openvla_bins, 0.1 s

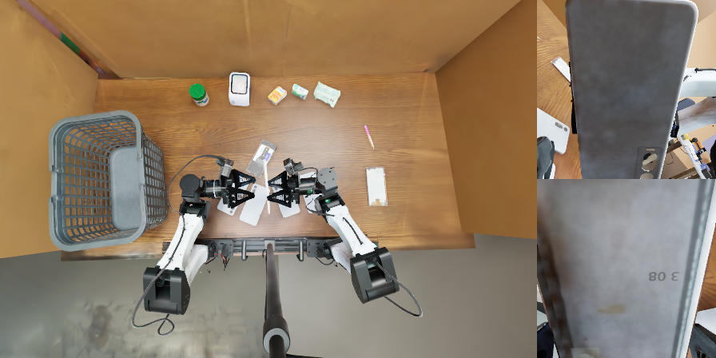R 7 37 772, -99 10 1, -4 -51 86, 81. L -57 26 759, 100 -5 1, 3 49 -87, 95. Camera 1019, 0 -15 -99

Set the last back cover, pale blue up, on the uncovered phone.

128 128 128 127 128 128 206 128 128 128 128 128 128 255
